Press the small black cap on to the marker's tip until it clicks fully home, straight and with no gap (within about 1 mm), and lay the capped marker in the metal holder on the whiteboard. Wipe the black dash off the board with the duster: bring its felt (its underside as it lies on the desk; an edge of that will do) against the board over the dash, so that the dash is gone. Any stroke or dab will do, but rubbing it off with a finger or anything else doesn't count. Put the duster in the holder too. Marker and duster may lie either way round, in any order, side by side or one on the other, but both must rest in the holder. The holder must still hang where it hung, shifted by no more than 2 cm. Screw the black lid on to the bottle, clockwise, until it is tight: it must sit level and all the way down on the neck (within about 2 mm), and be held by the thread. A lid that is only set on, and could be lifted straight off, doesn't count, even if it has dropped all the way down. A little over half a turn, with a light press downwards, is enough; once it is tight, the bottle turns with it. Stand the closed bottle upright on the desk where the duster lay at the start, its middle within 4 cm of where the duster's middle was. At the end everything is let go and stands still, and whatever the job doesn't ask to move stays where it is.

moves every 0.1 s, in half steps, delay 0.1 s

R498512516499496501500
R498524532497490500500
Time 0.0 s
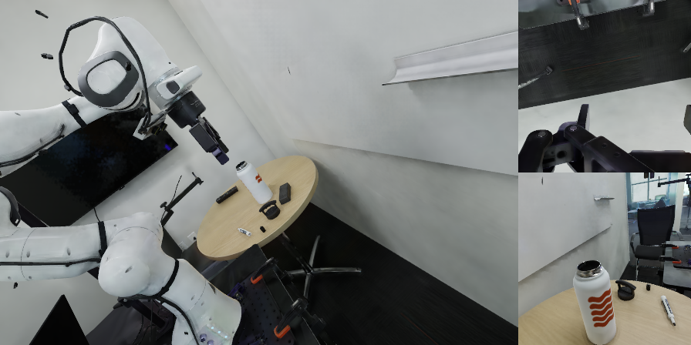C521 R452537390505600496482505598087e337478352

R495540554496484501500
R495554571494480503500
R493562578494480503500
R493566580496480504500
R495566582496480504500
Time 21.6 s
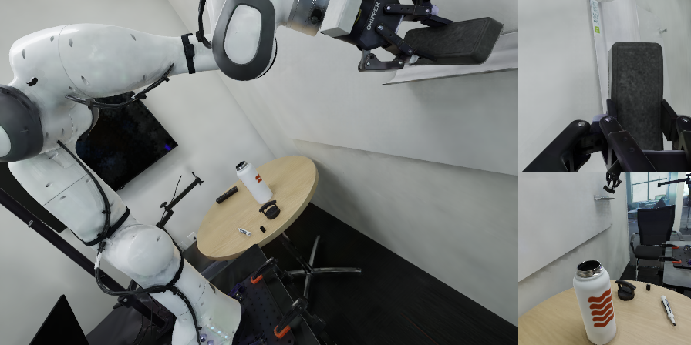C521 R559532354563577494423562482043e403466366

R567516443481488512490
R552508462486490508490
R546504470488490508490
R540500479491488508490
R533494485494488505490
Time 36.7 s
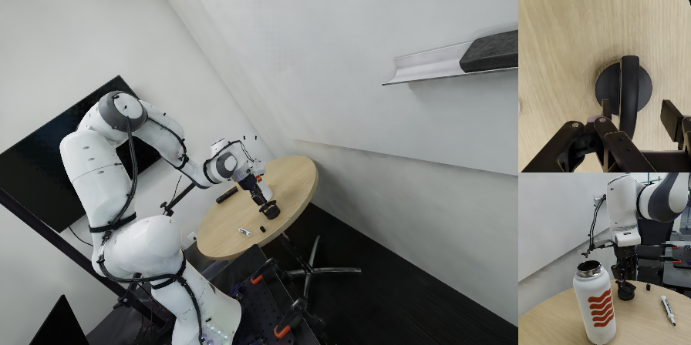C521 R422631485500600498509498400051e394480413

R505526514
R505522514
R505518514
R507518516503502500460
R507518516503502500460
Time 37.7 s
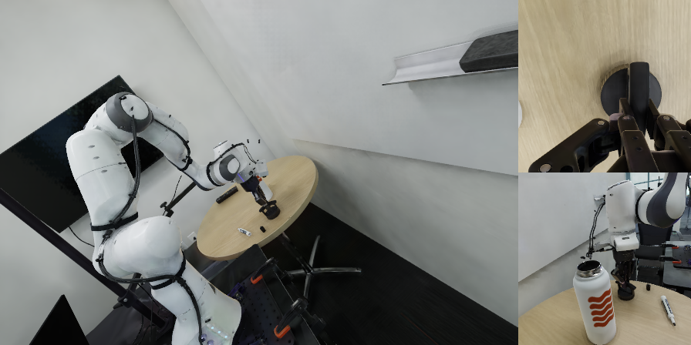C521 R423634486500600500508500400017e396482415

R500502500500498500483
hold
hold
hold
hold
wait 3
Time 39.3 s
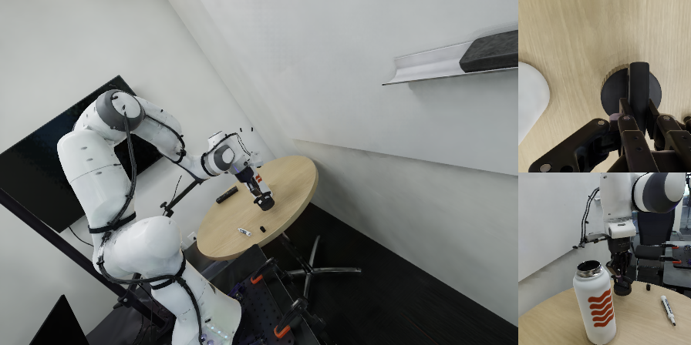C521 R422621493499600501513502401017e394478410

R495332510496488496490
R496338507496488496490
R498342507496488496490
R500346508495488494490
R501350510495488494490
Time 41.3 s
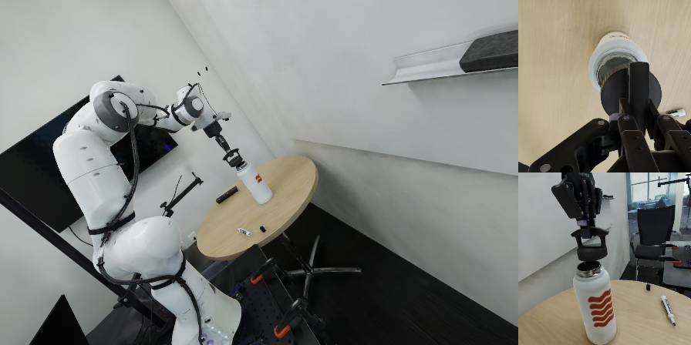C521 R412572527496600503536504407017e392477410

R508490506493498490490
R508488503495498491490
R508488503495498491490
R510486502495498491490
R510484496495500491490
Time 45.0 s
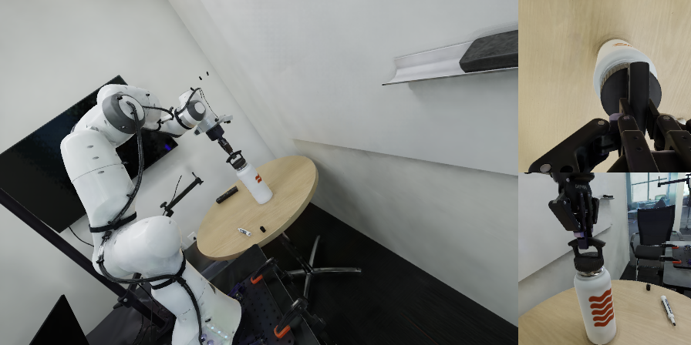C521 R413578529500600501538501408017e392480414

R503516509499580501490
R501516507497610503490
R498516507497624503490
R497516508498632504490
R494516508498634504490
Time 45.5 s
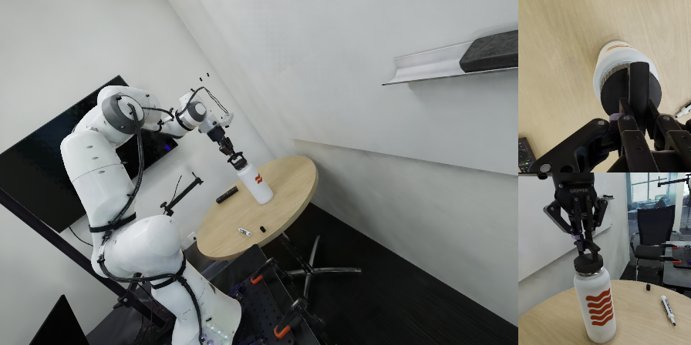C521 R414579529502600501485501401017e391480414

R494516508500636506490
R493514510500636506490
R493512510500636506490
R493512510500634506490
R493512510500634506490
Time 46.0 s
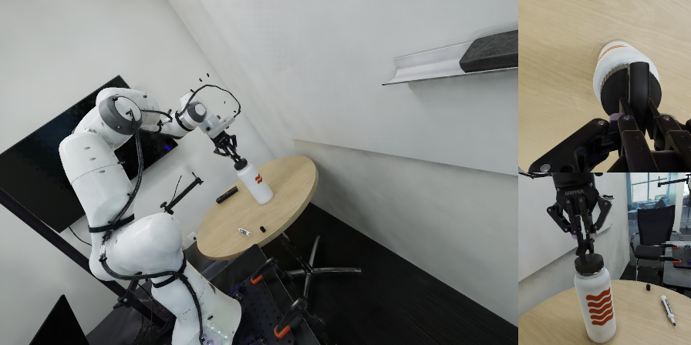C521 R414579528502600500414502448017e389480415

R491512511500634506490
R491518511498594504490
R491526511498556504490
R490526512498572504490
R491524511500606506490
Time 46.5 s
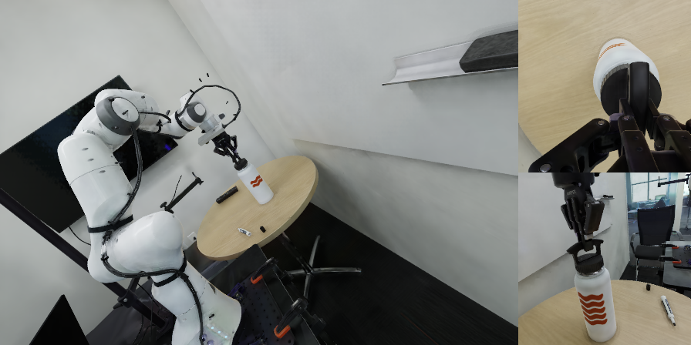C521 R414579528502600500401502511017e387480415

R490520512501634504490
R490516512501648504490
R490514512501652504490
R490514512501656504490
R491514514501656504490
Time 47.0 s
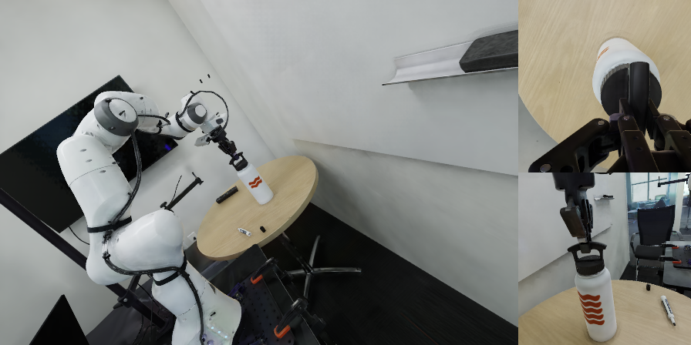C521 R414580528501600500444500583017e385481416

R490514515500658503490
R488514514500658503490
R488514514500658503490
R488514514500658503490
R487514512500658506490
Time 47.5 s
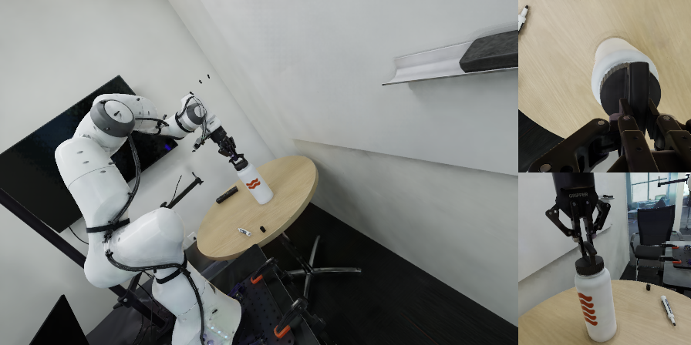C521 R415580528502600501540499592017e383481416

R485514514500612506490
R484514512498566504490
R484506512498530504490
R484500512497514506490
R484480512497506506490
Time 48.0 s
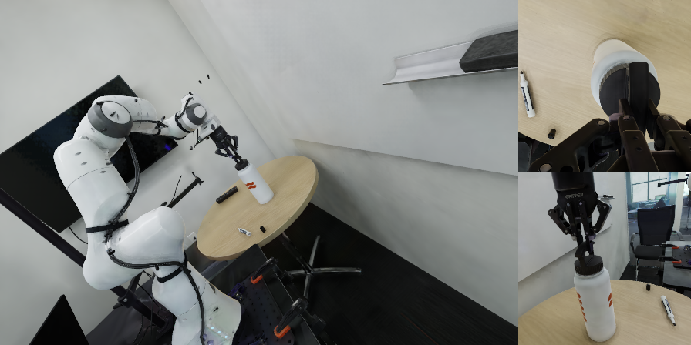C521 R415580528502600501583497555017e381481417

R484460512497504506490
R483460514
R483464514
R481472512
R481480509
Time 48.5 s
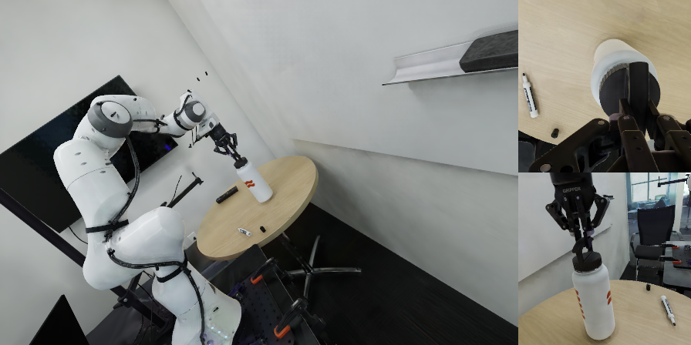C521 R415578529502600501585498553017e381481417

R481482506
R481482506
R484484509
R488490508
R493498507
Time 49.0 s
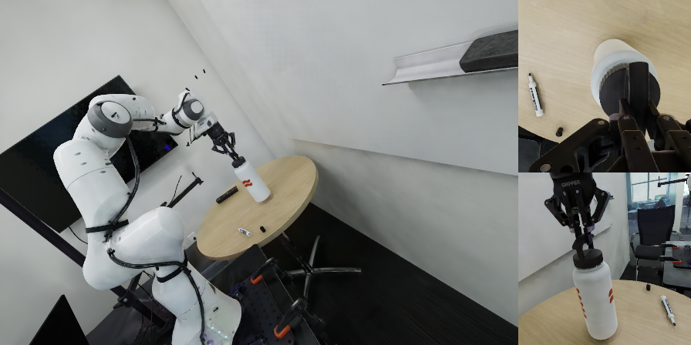C521 R413575529501600500585500553017e381481417

R498504504
R500508503
R503508503
R503506503
R503504503
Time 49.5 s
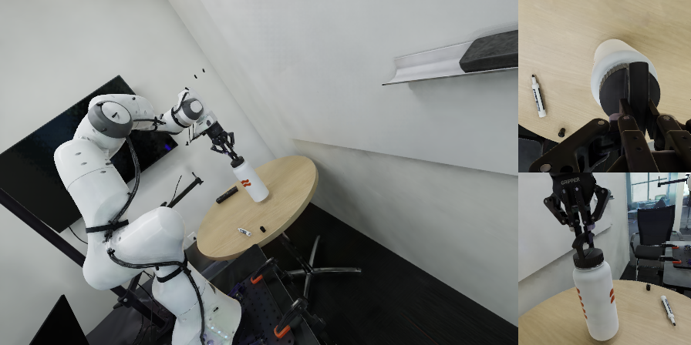C521 R413575529500600499585500553017e381481417

R501502504
hold
hold
hold
hold
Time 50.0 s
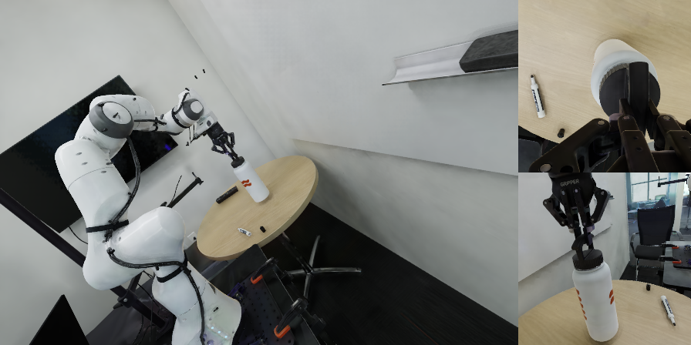C521 R413575530500600499585500553017e381482417

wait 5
R514494489
R529488481
R549488468
R564488454
R571488441
R573490432
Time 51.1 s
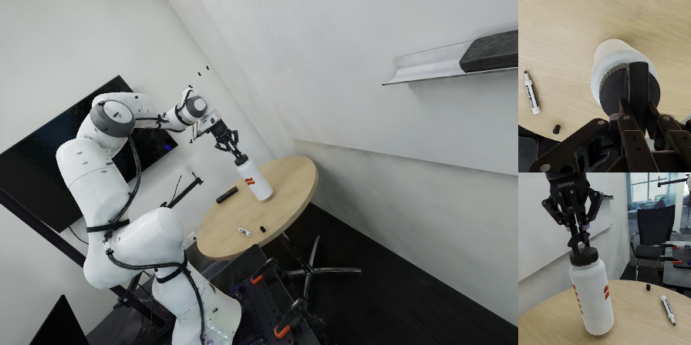C521 R420575528500600499586500552017e383482417

R570490429501494499490
R569492427501494499490
R563494430501494499490
R557498432500494497490
R537498446500492497490
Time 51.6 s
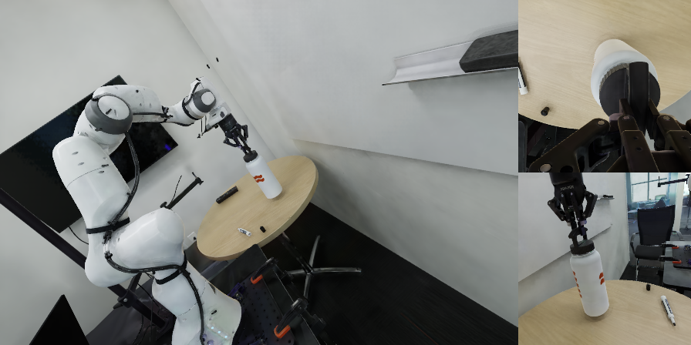C521 R434574519499600500586501551017e387479413

R528502454502492496490
R524504458502492496490
R527508458502494496490
R527510458499494496490
R524506461499494496490
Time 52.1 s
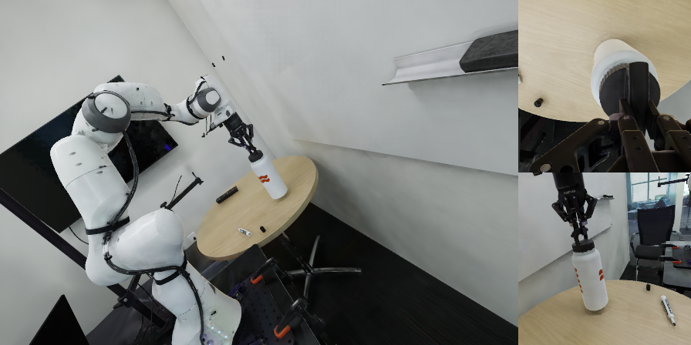C521 R439576515498600500586501551017e389478411

R517508468500494497490
R509508475502494496490
R504506477502494496490
R502508479502494496490
R501510480500492497490
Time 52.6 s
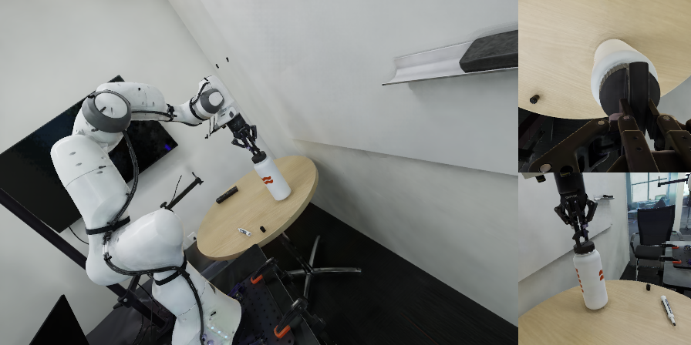C521 R442579513499600500586501551017e389478411

R501514480500492497490
R499510482500494497490
R499506484500494497490
R499504484500494497490
R499504484500494497490
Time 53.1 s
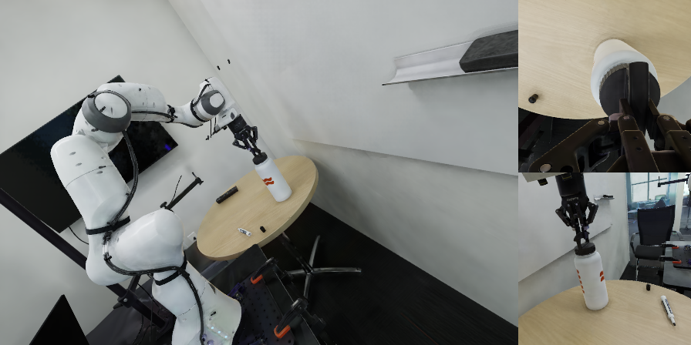C521 R442580513499600500586501552017e389478411

R499504484500494497490
R499504484500494497490
R499504484
R499504484
R499504487
R502504490
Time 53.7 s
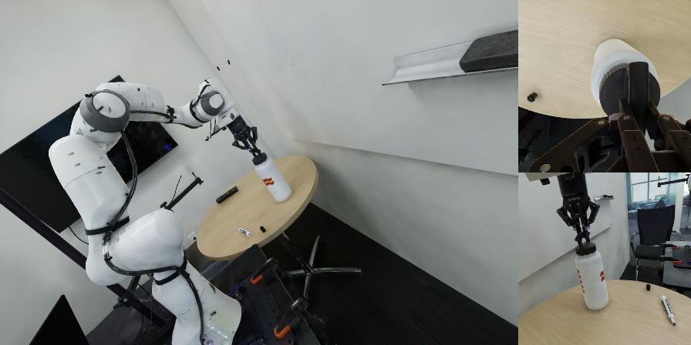C521 R441580512499600501585500553017e389477410

R503504492
R503504494
R504504496
R504504496
R504504496
R503504497
R501504499
R501504499
R501504499
R501504499
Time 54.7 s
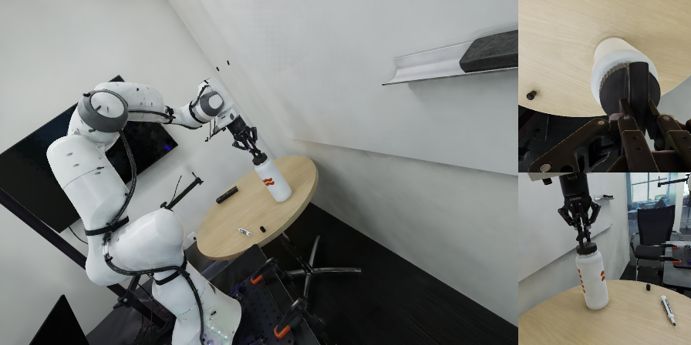C521 R442580511500600501584500554017e389476409

R501504499
R501504499
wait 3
R500504500499500499535
R500504500500500500535
R500504500500500500535
R500498508503502500526
R498490513503500500516
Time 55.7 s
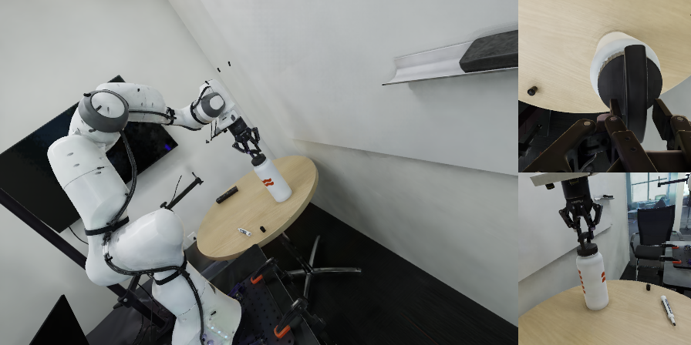C521 R442582509500600498584501554040e389477409

R497486514506500500507
R497486514
R497488511
R495492510
R494496505
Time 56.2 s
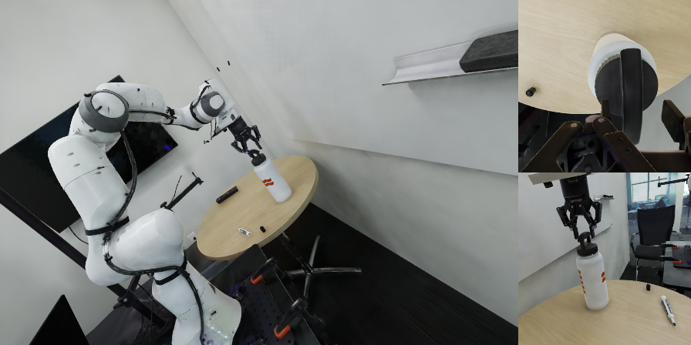C521 R442581510501600499584500554052e389477410

R494498503
R494498500
R494498500
R494480500
R496462498
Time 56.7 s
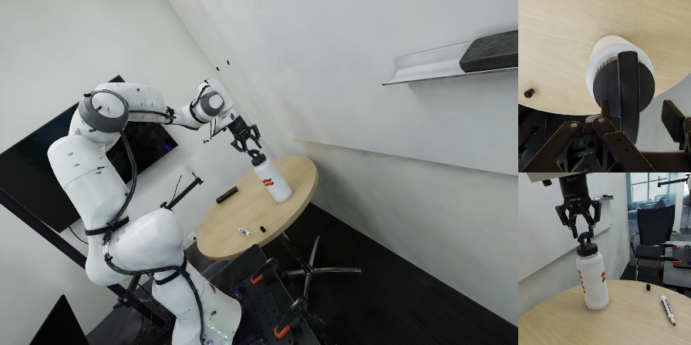C521 R442580511501600500584499554052e389476409

R494434497
R496412496
R497430491496464501500
R502456490494424500500
R507484488494392497500
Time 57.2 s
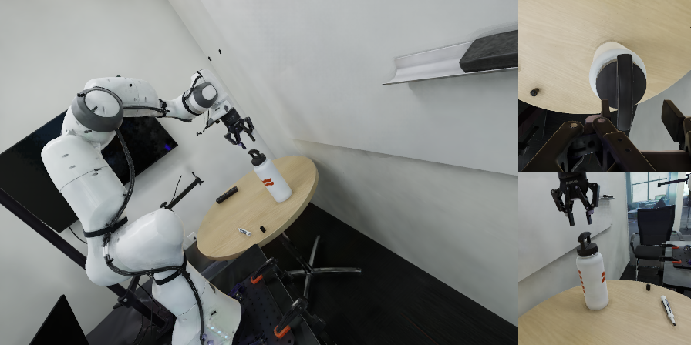C521 R441569512499600503579499561052e389474406

R512502486493378496500
R513506488493372496500
R513504488493370496500
R512502489495368494500
R513500488495368494500
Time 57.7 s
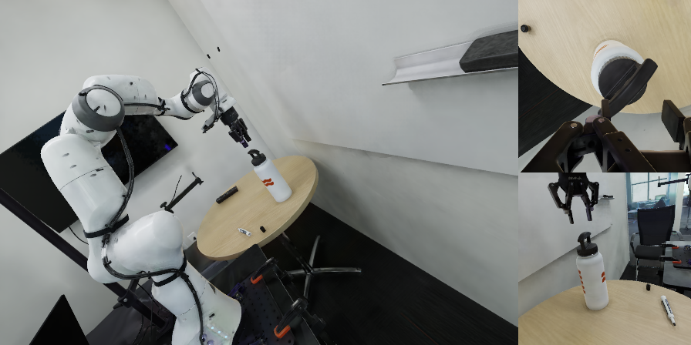C521 R440568512498600503515497599052e391474404

R496500479492396494500
R480500470488424493500
R456502456482442490500
R440504444481446488500
R433508437478448488495
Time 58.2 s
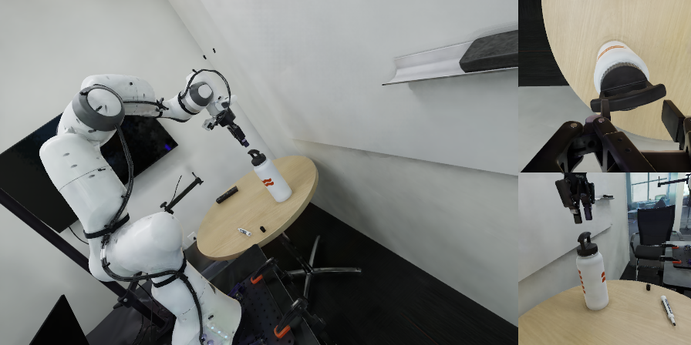C521 R436568511501600499460501592052e390473403

R431512433478448488495
R437518433476450489494
R443524433476450489500
R450532438475450491500
R455536441475450491500
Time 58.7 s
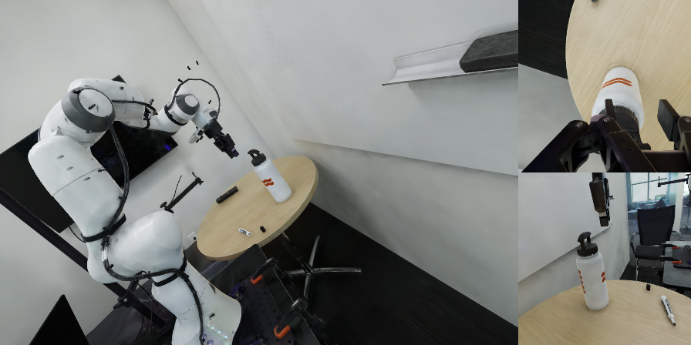C521 R421570503508599490434513574045e387470398

R459542445473450492500
R462548448473450492500
R466554449472450493500
R470560454472452493500
R476568460470452495500
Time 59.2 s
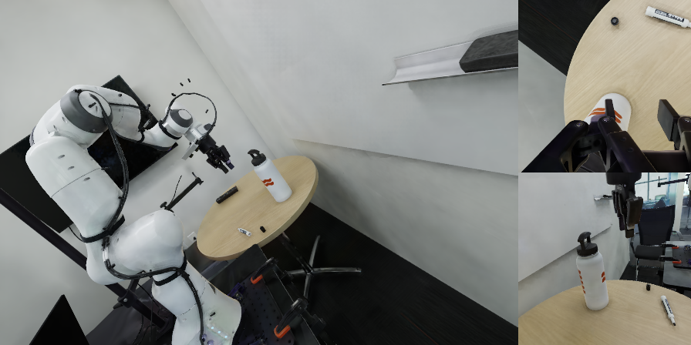C521 R409579495516597480416524549045e384470398

R480576464469452496500
R483584470469452496500
R484588474468452498500
R485588475468452498500
R485588478468454498500
